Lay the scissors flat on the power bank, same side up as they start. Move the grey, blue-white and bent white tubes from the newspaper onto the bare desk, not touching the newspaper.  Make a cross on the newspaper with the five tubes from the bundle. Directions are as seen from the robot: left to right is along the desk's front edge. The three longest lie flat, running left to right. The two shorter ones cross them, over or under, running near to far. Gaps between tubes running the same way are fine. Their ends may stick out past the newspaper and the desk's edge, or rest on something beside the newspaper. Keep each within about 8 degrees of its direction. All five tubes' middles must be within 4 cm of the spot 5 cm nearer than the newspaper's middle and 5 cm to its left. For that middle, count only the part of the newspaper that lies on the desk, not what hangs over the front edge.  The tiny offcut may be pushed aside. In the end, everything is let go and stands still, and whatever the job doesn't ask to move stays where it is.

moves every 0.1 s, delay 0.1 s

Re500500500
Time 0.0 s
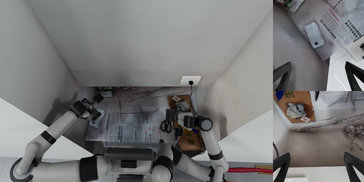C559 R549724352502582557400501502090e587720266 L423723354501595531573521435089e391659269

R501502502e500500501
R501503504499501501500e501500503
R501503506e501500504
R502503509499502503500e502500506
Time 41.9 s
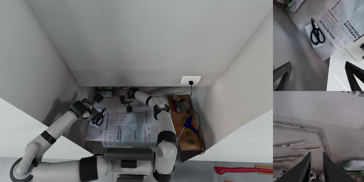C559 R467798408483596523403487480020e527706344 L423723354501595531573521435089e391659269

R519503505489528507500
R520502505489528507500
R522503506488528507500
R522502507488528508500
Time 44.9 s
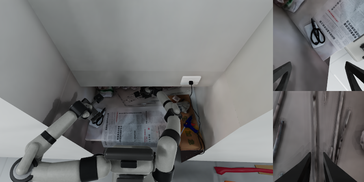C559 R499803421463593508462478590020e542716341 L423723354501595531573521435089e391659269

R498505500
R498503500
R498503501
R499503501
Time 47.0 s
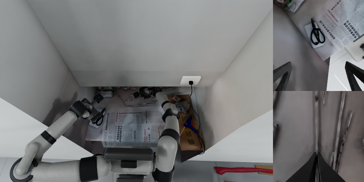C559 R497805422462592509463477590004e541717342 L423723354501595531573521435089e391659269

R501494498
R502487498500500497500
R502479500502501496500
R491476487502501496500
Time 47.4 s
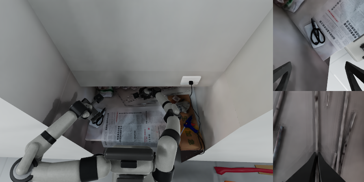C559 R497804419465593508463478590004e544715340 L423723354501595531573521435089e391659269

R481476473502502498500
R474482460502502499500
R475487456501504499500
R476489455501506499500
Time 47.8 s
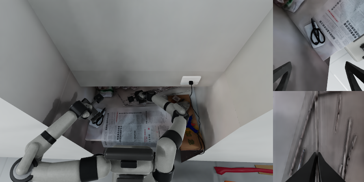C559 R486798404468594510466479592004e552710337 L423723354501595531573521435089e391659269

R475490456501507500500
R472492454500507500500
R472493453500507500500
R470495452500506501500
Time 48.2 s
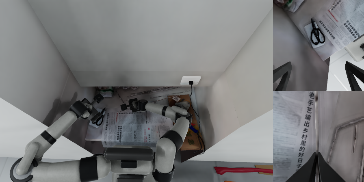C559 R476796386471594515477478595004e554711335 L423723354501595531573521435089e391659269

R469498449499506501500
R467499447499506502500
R466499447499505502500
R466502447499505502500
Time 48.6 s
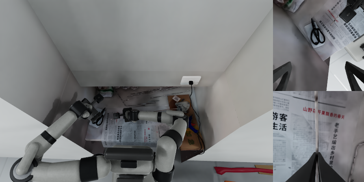C559 R464796366471594518487478597004e550720334 L423723354501595531573521435089e391659269

R465502447499506503500
R457504455498504503500
R449507464498502503500
R459508483500500503500
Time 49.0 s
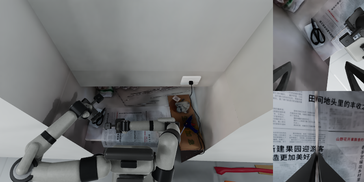C559 R448799349470594518495480598004e540735331 L423723354501595531573521435089e391659269

R472511492
R490513502
R496511502
R497505500
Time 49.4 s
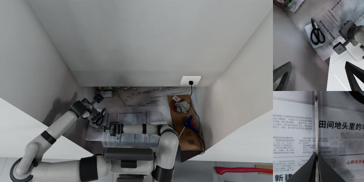C559 R441804347469594517495480598004e533740330 L423723354501595531573521435089e391659269

R497500501
R498498502501500501514
R498498502501500501510
R499498502501500501506
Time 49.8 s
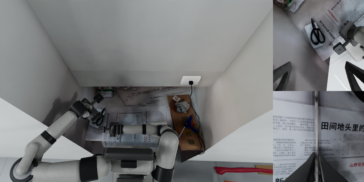C559 R441804347469594517495481598011e532741329 L423723354501595531573521435089e391659269

R499498503
R500498503
R500499502
hold
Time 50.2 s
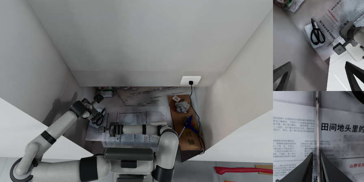C559 R441804347468593517495480598014e533740329 L423723354501595531573521435089e391659269

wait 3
R506487501
R511475503500499500500
R519482525500497499500
R525496548499497499500
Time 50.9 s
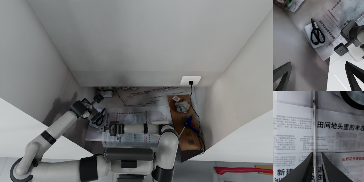C559 R442797349465592517491478597014e536736332 L423723354501595531573521435089e391659269

R531503562500498498500
R530503560500497498500
R526502557500496498500
R527501559501496498500
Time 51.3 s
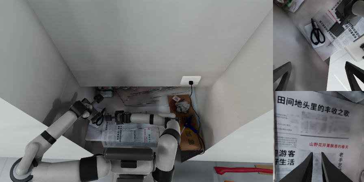C559 R453798372465593515486479597014e543724337 L423723354501595531573521435089e391659269

R527501559501496499500
R526501558500497499500
R526502557500497499500
R524501556500496499500
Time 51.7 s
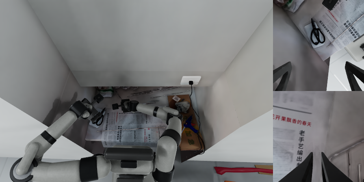C559 R462798394465592515481478596014e544718339 L423723354501595531573521435089e391659269

R521501553499496500500
R519500553499496500500
R514503541499497500500
R507506527
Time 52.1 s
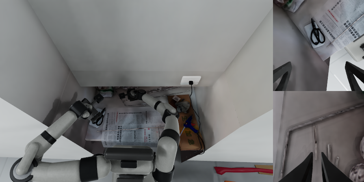C559 R475798419465593514476477594014e537716342 L423723354501595531573521435089e391659269

R497509512499498500500
R493511504
R495509498
R499505497
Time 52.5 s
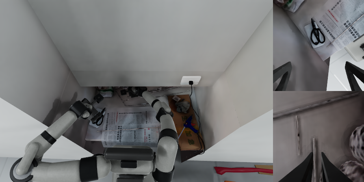C559 R473800423465593514474476594014e531717343 L423723354501595531573521435089e391659269

R500503497
R500502498
R500502498
R500502498
